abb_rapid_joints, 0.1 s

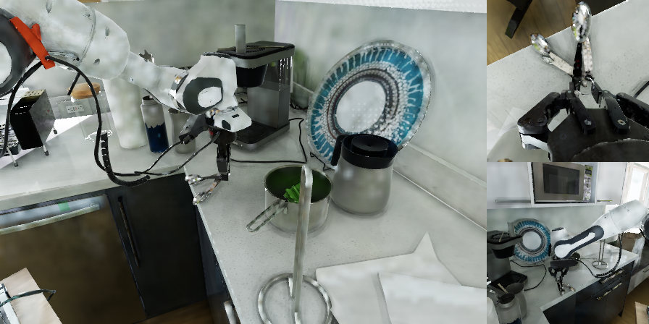R joints 0 22 -2 -101 0 125 48, 652 -24 45, 0 0 -100, 78 62 0, 36. Camera 143 -567 531, 63 58 -52, 67 -75 -2
MoveAbsJ [0.0,22.0,-2.3,-101.3,0.3,124.6,48.1], vmax, fine, tool0;
g_MoveTo 35.7;

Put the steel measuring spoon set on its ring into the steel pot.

MoveAbsJ [0.0,17.6,-2.7,-96.4,-0.1,116.0,48.0], vmax, fine, tool0;
g_MoveTo 0.1;
